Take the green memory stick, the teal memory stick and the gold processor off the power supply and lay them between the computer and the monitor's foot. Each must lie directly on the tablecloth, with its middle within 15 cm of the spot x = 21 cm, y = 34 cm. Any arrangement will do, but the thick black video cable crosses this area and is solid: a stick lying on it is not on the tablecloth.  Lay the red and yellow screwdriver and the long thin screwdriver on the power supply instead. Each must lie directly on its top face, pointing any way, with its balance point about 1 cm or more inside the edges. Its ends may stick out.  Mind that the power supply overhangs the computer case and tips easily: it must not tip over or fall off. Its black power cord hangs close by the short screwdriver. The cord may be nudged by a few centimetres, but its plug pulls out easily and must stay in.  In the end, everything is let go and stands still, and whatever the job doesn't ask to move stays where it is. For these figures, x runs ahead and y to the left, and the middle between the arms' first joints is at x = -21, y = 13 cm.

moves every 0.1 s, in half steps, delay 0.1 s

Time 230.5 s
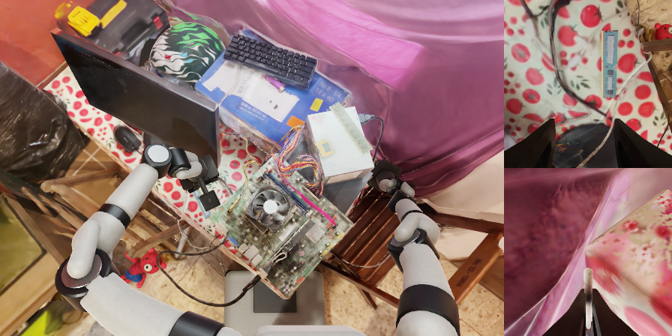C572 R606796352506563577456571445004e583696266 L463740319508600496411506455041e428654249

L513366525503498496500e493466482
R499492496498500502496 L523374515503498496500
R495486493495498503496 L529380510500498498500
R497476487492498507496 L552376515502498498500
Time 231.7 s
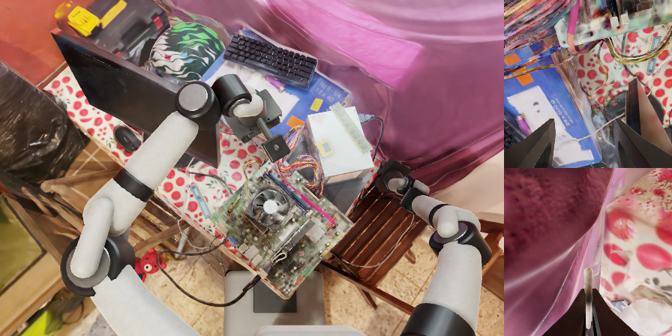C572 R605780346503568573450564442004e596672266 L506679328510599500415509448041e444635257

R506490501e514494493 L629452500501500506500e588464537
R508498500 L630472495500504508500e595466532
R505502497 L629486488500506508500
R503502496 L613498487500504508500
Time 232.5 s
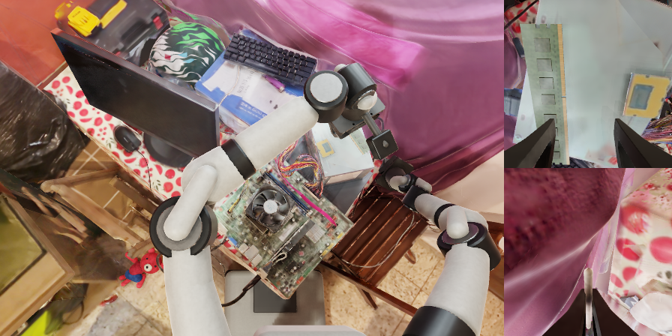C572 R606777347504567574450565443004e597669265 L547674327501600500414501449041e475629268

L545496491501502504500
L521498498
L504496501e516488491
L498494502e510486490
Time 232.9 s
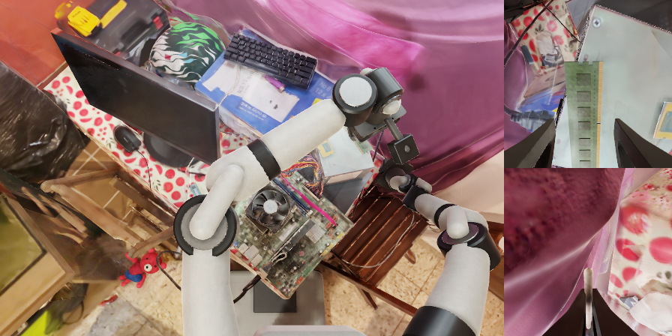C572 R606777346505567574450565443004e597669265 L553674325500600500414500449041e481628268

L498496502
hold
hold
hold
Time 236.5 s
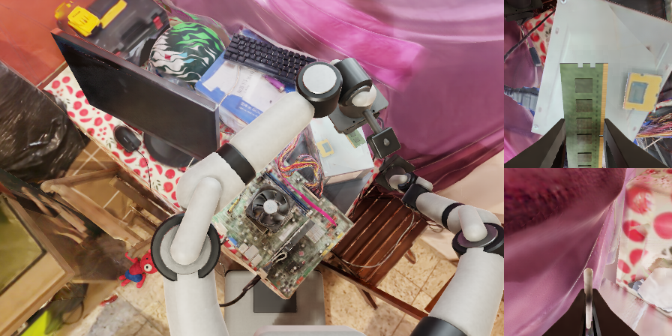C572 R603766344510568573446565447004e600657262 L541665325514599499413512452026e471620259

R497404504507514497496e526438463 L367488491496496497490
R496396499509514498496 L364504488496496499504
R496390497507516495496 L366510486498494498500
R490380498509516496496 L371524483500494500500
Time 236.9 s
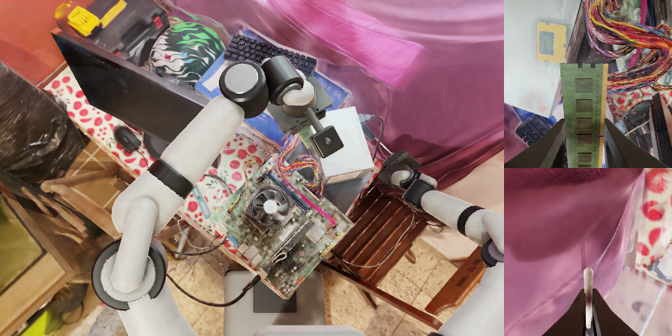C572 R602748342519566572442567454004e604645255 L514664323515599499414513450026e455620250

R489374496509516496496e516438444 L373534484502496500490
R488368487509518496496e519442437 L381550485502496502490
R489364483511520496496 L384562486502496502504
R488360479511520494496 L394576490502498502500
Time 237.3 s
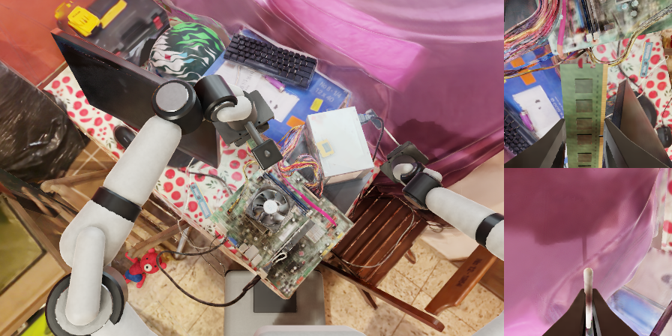C572 R599725338530563571439570464004e605632244 L490673320514599501415512448026e444622242

R480356479513518495496 L399582495501498504500
R474358476513516497496 L413596498
R476362470513516497496e507468438 L425606499497500504490
R469366463513514497496e508474442 L437616497495500503490e468550516
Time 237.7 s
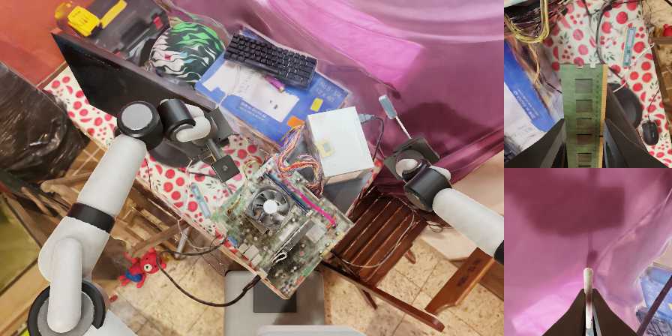C572 R594698332541557571437574476004e604622233 L473692320511599502415510449026e437627239

R464376456511514498496 L444620496493500503504e468554518
R444400447502510498496 L453628488493500503500
R417414446500504500496 L458628485493502503500
R401434445498498500496e478474487 L469626481493504503500
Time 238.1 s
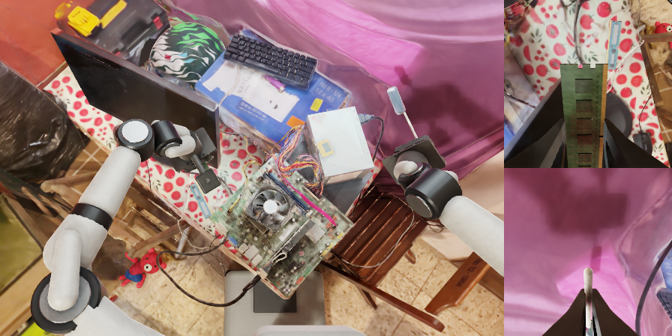C572 R584678321547557568435574483004e603617224 L462716319508600499414507449026e433637243

R401450445494496501496e476476497 L478628479493504503490
R417468448489498502496 L490632471493504503490e481566521
R426474454492498500496 L494632472495504503504e482572519
R441492469496498499496 L505634468496504501500
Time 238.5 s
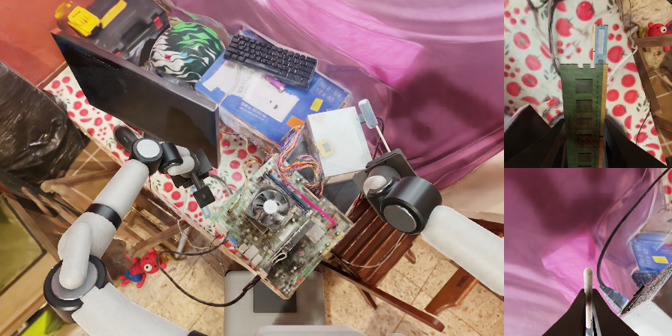C572 R565672309544563564434571476004e598612223 L459741315506600496412503452026e431648248

R459508483498500500496 L504634472495504503500
R481522494e498504518 L519632479498506502490
R494526499e508510518 L522630484502506502490e503586523
R502520500 L525624489504504503504e506590520
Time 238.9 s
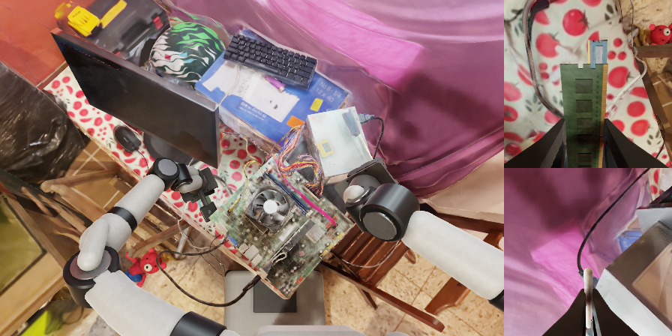C572 R560675306545564563435571474004e595611224 L460767311502600496411500455026e431662252

R504504503 L530618492504502503500
R501496504 L536600505504502501500
R499496504 L531584517506500501500
R501496504 L521568517506500501490
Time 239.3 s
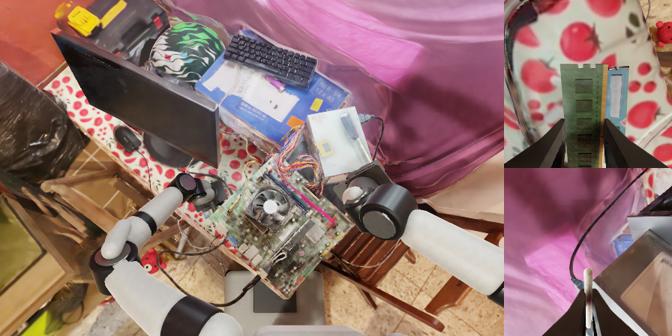C572 R560676306545564562434571474004e596611226 L465787312500600499410500456026e434676256

L516560512
L507548504502498500504e510546500
L504536499e505536495
L504522493
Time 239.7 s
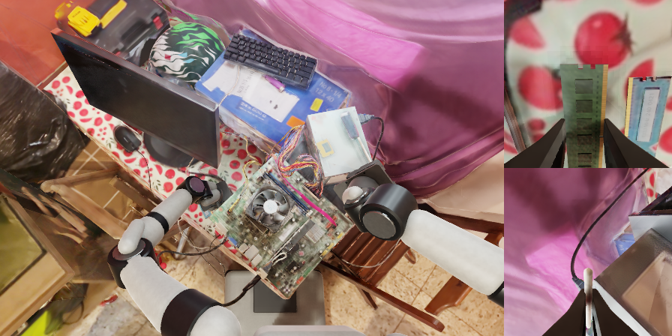C572 R560676306545564563434571475004e596611226 L467796314501600501410501456026e437684258

L499510496500500502490
L498502502
L495502503500500502504
L497502504
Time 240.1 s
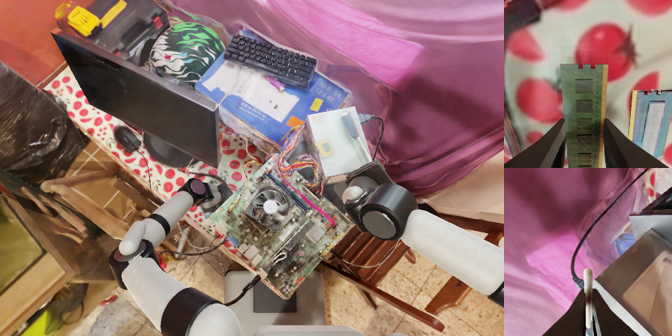C572 R560676306545564563434571475004e596611226 L467798313501600501410501456026e438686258

L496502501
L500500502
L500500502500500500490
R500500500500500500520 L498500502500500500514
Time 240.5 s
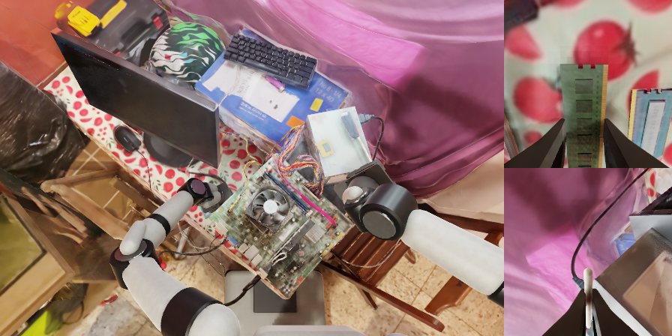C572 R560676306545564563434571475004e596611226 L467798313500600501410501456026e438686258

R498500500500500500520 L498500500500500500511
R498500500500500500515 L498500500500500500507
hold
hold
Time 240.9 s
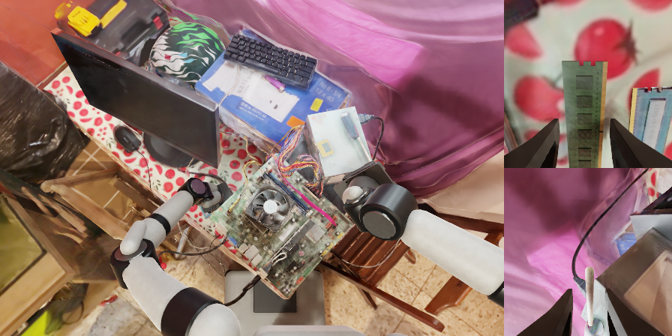C572 R560676307545563563434571475022e596611225 L467798313500600501410501456035e438686258

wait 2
R495484493 L502480502
R490466488 L501462504
R500458492503508507500 L496438499
R516462501505516513500 L486422497498500500500
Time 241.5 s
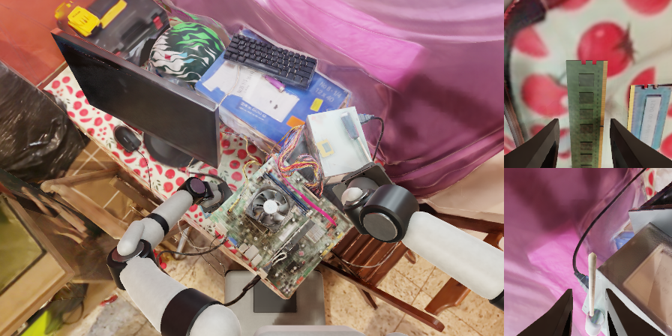C572 R559672305544564562432570476022e596611223 L468792313501600500410501457035e435681257

R535480509502522519505 L476408489494498499507
R548488516504528521505 L471400484493498496507
R554508517501534525506 L476384499495496495507e465436464
R556524516498536528500e532524505 L478372516496494497500e470440467
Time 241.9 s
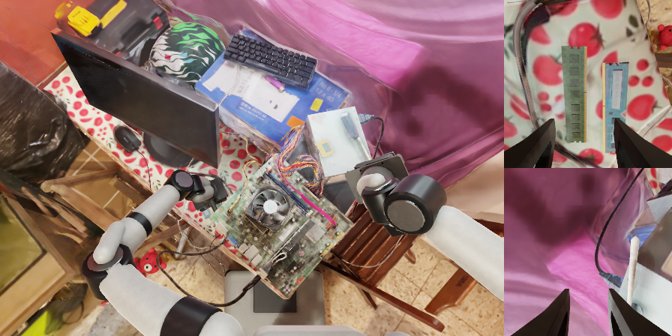C572 R566668308545569557420559492028e598612221 L463773310504600495410501455042e430669252

R560540517496538528505e534528511 L488368528499492496500
R560550515494538527500 L492368529501492496500
R555550511494538527506 L497366534503490496500
R553554509492540527500 L500362537505490497500
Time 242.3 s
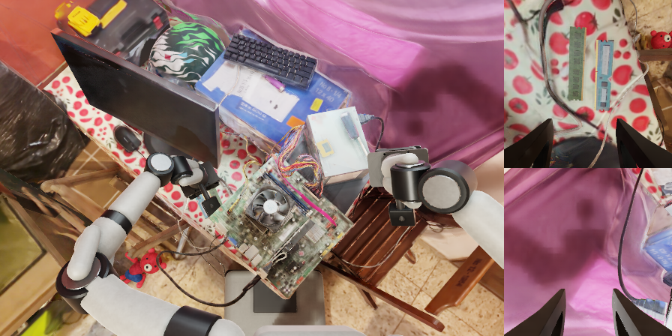C572 R577675311544578544411543514034e603616222 L461747316507600494414503449044e427658248

R551560509492540527506 L507362534507492497500e490458478
R548564506492538527500 L512364529507492497500e490466478
R542572503490538527500 L525374519505492495500
R538576504491540525500e526532522 L530382514503492496500
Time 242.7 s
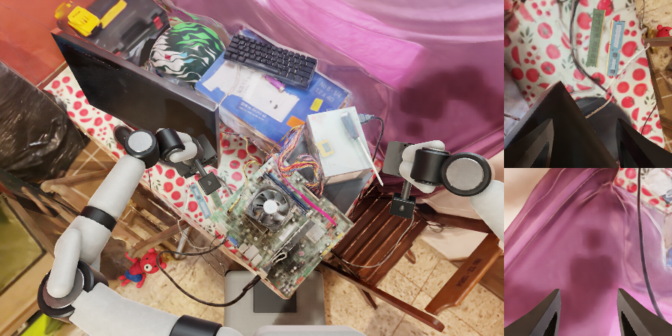C572 R586686313539588528411527538040e606620225 L463720322510599498417507445044e426649245

R530582502491540525500e526534524 L558380516505496497500
R531588498489540524500 L578380518507496497500
R527586498491540525500 L602396509505502497500
R527590498491540525500 L609408507
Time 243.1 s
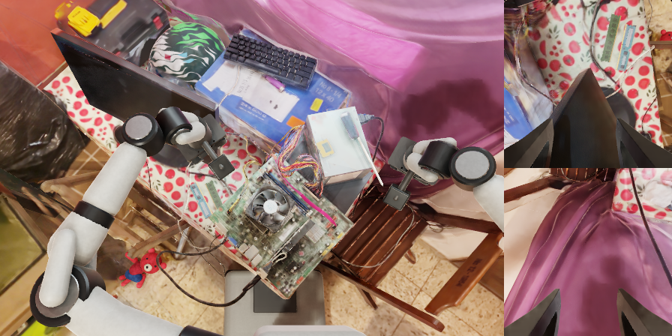C572 R592702315529595514422515561040e610625230 L476698325512599501420510441044e429642246

R524592495491540525500 L613412505504504501500
R524592495491540523500 L616414504505506503500
R522592490491540523500e522544523 L622418503505510503500
R520592490491540523500e524548521 L624422502505510503500
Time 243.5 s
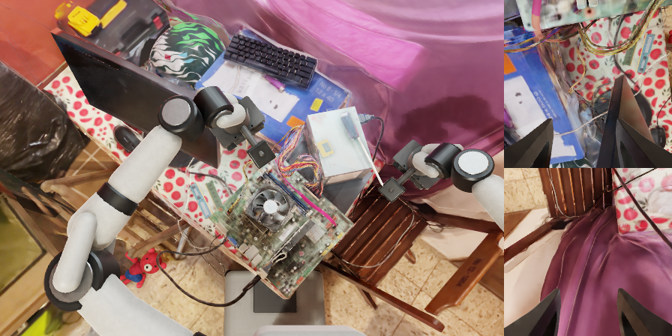C572 R597719314516599502441508580040e613632234 L497681326510599504418510444044e437638253

R519592488491542523500 L623438497503510505500
R513590488491542523500 L620450494501510506500
R508584493492542521500 L609474486498512508500e577468532
R501582496494540521500 L600490480498512508500e575466522
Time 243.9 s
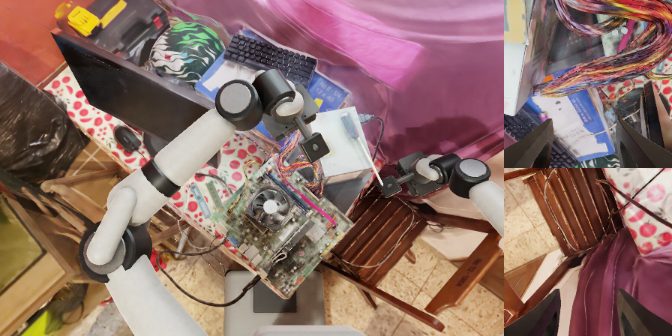C572 R600736312500600494467505594040e616640239 L520672326506600504414507450044e449635261

R488584498494540521500 L581498472496510507500
R485584495492540521500 L572502470495508505500
R474582497492540521500e512560521 L549508471495506505500
R468582495494540521500e510564519 L534512474494504507500e537470491
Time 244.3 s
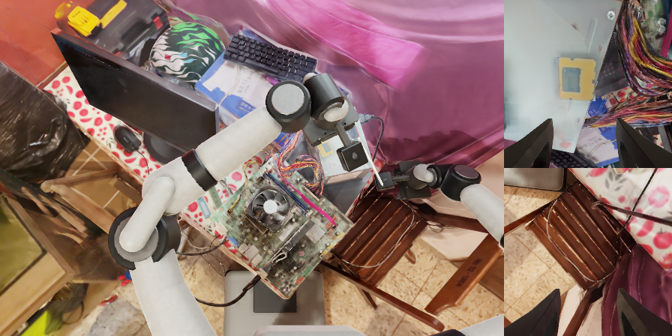C572 R598751314484598493496506600040e617649244 L534672321502600502410503456044e459630264

R460584487492538521500 L518504483e528462481
R459584483488536518500 L511492496
R454574494492534517500 L508490500
R451566500495532515500 L504498499
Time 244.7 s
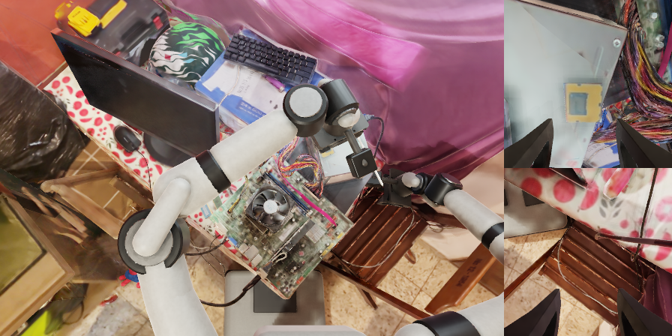C572 R589766312468595494521513597040e617660248 L535673319499600500410499456044e464626263

R453564498493530513500 L504500499e516472481
R452568496493530513500 L504500499e521468478
R451562500494526511500e494562511 L502492500
R455558501494522509500e492562509 L507494497
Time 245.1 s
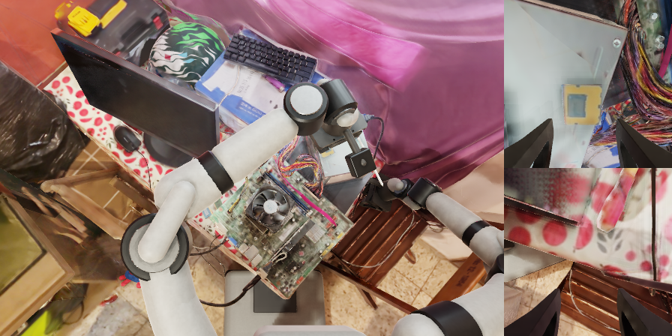C572 R580778313460592498539519590040e616670251 L536673319500600500410500456044e465624261

R465554503496518507500 L498504498
R468550506497514505500 L498504498e518476481
R484538517498514502500 Le521472478
R489526524498512502500 L501492504
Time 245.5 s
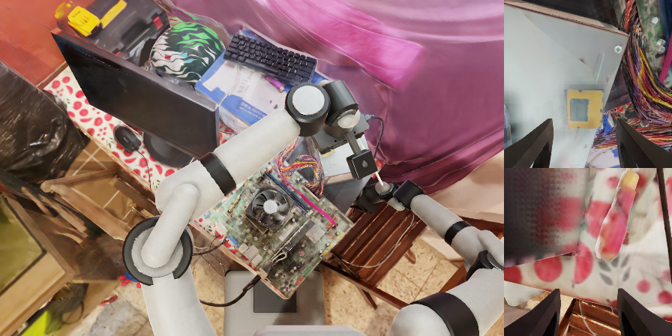C572 R575787315457590501548522585040e613679253 L535674319499600499410499456044e467622259

R494518521498508502500 L502494500
R497516514498506502500
R497512504 L498504500
R498506498 Le513486488
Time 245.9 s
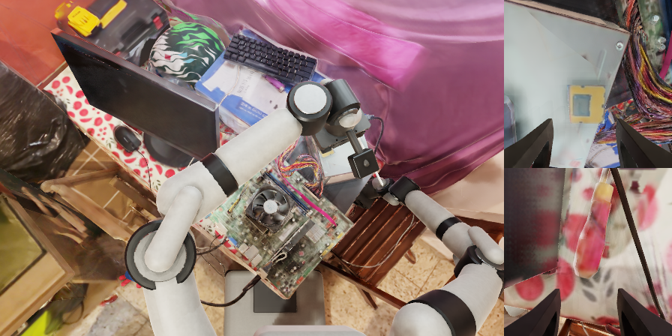C572 R574789319456590503552523582040e611683256 L536673319500600500410500456044e468620258

R498504498 Le512488490
R500504498 L502496500
hold
hold
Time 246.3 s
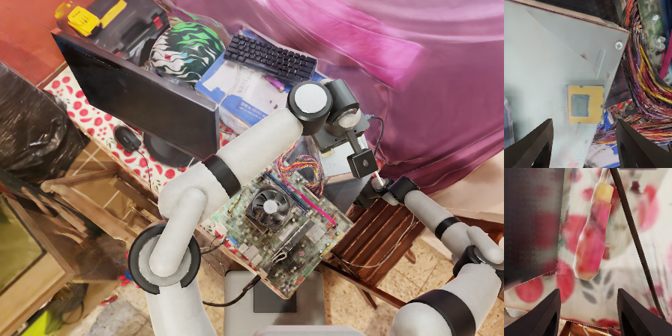C572 R574790319456590502552523582040e611683256 L536673319499600500410499456044e469619257

hold
hold
hold
hold
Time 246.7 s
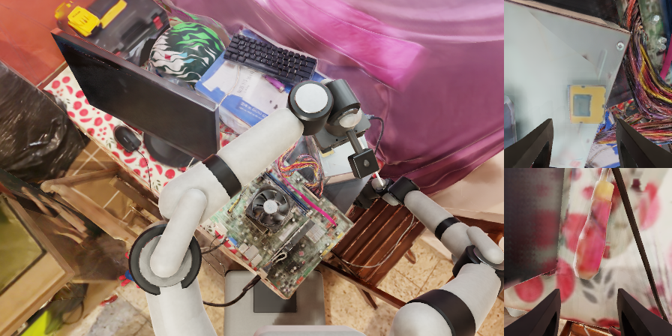C572 R574790319456590502552523582040e610684256 L536673319500600500410500456044e469619257

hold
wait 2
R502508500 L495512505
R504516501498502502500 L490524510500502500500
R506526499495504503500 L490530508
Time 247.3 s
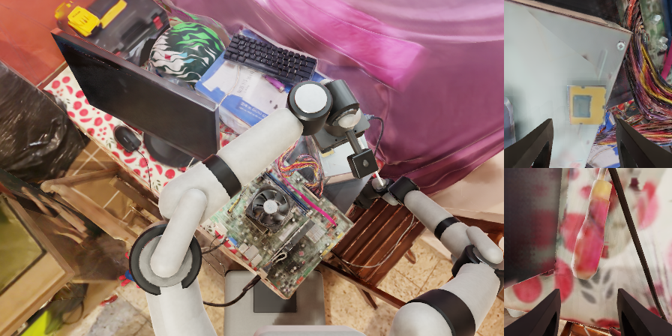C572 R575791319456590502553524581040e610685256 L536674319500600500410500457044e469619257

R506532499495502503500 L493532505
R490526498493500505500 L496526501
R472520496491498506500 L498520500e509496496
R463510502492498507500 L500514498e511492494
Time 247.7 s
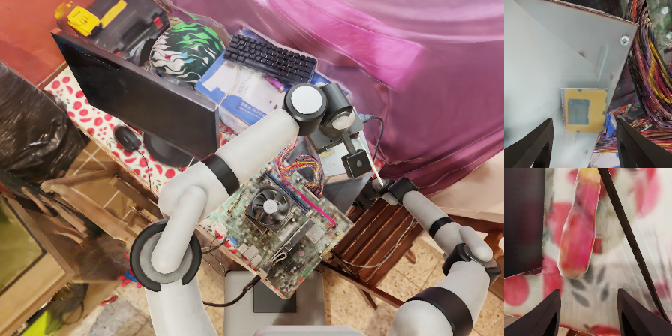C572 R574797319453588498553530579040e607689258 L535680320500600500410500457044e469620258

R466506505 L500508500
R500500500 L500500500500500500500
R500500500 L500500500
hold
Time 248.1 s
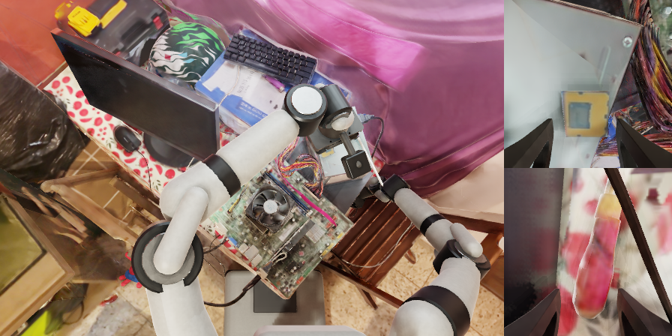C572 R570797319451587496552533579040e605690259 L535679320501600501410501457044e469620258

hold
hold
L500504500
L500506500
L500506498
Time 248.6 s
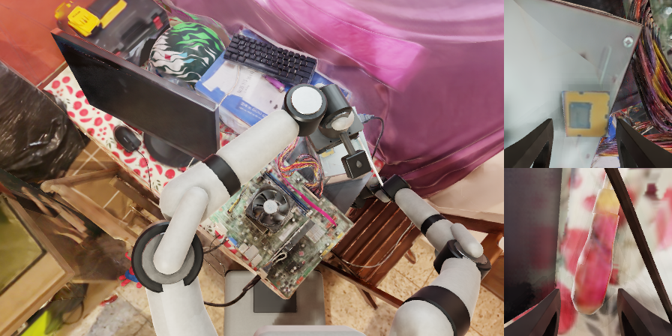C572 R570797319451587496552533579040e605690259 L535679321501600500410501456044e469620258

L500506498
L500508500
L500508500e509492494
L500506500500500500479e512490492
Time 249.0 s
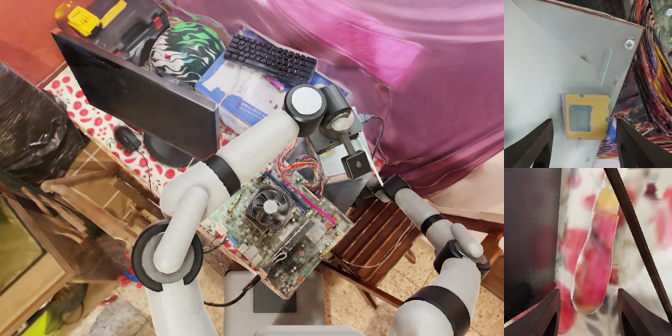C572 R570797319451587496552533579040e605690259 L536679320501600500410501456044e470620258

L500500500500500500479
L500500500500500500490
L505498497500502500492
L504500499500502500492
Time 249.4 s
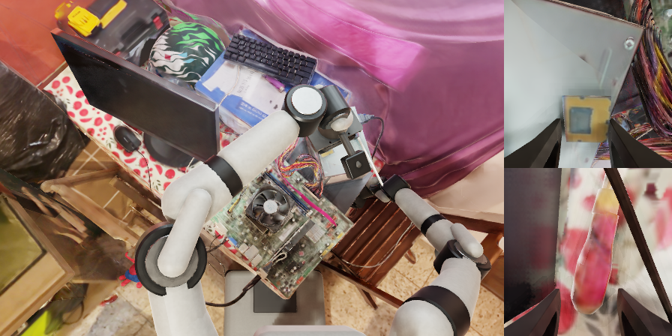C572 R570797319451587496552533579040e605690259 L535680320501600500410501456032e471619257

R498498510504502499500 L502476498500504500492
R496496520509504498500 L500452498
R491492531513504497500 L477440514502504498490
R486488536515504499500 L452440525504504499490
R478486536518504500500 L412466531
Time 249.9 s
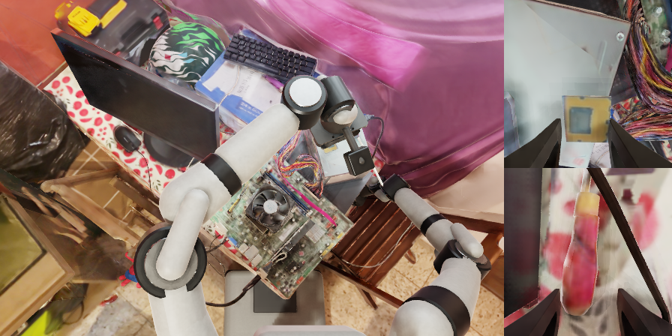C572 R571797324455589504556525579040e605690259 L533670322502600501408502460032e469618256

R476486538523504499500 L389488530500500498490
R479484512505500503500 L374520525499500496490
R485484483486496507500 L367538521498500498490
R492478478482494508500 L373556512496500497490
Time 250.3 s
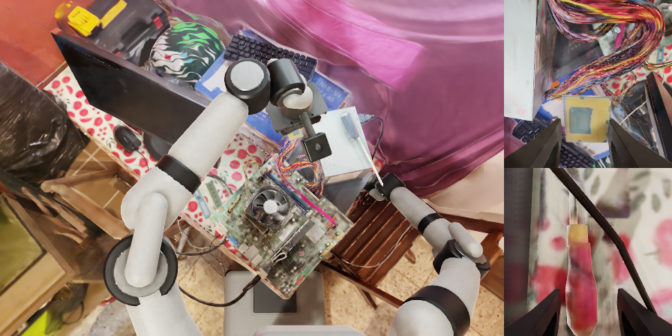C572 R567795326455589508556521580040e605690259 L510671326504600501408505462032e459620253

R497470487489496506500 L385568502
R500474490493498505500 L393582496496502497490
R499482487493498505500 L396586490
R496490489495498503500 L405592486
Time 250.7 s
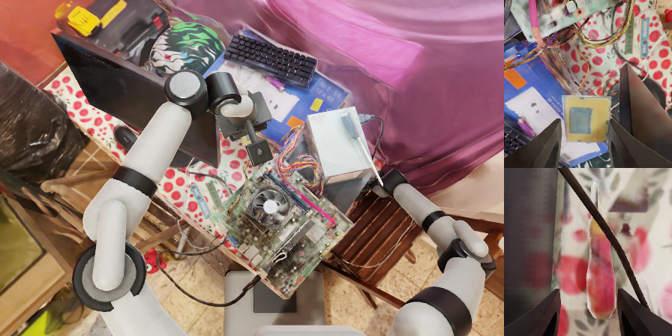C572 R568791324453588502554526580040e606687259 L489685327506600500407506463032e448626251

R495494495 L410596483496500499490
R492496498 L418602481
R494496499 L422606482
R494496499 L433616480496498501490e459552502
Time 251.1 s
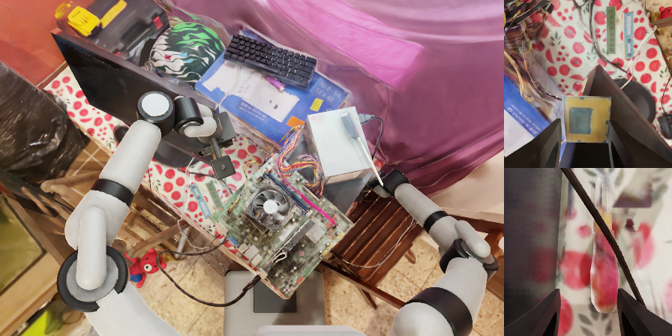C572 R568790324453588502554527580040e606687259 L471705325506600500407506462032e441633250

R495496497 L444620482494496501490e462560506
R496498497 L457628483494494499490
R496500497 L457628483496494501490
L461626484498494502490
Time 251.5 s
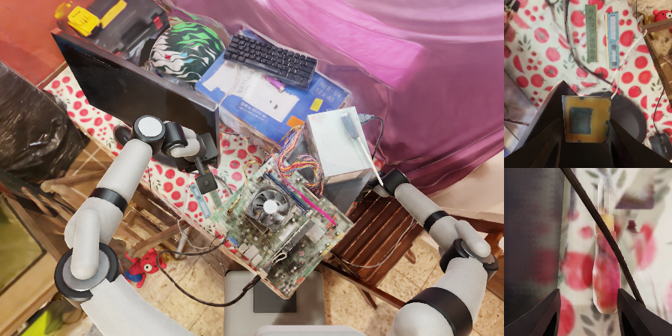C572 R567790324453588501554528580040e606687259 L462729323505600498408504460032e435644252

L463628482497494504490
L460630477497494504490e480574508
L464630478499496504490e480580506
L469630473500496502490
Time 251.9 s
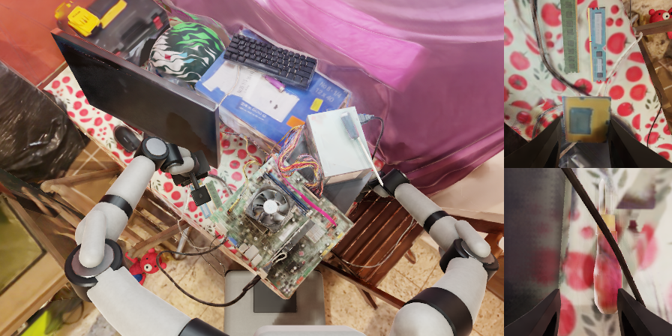C572 R567790324453588501553528580040e606687259 L454754321503600499410502457032e433656254

L463630470500494502490
L464620476500494502490
L476612479502496502490
L483598482e500572500
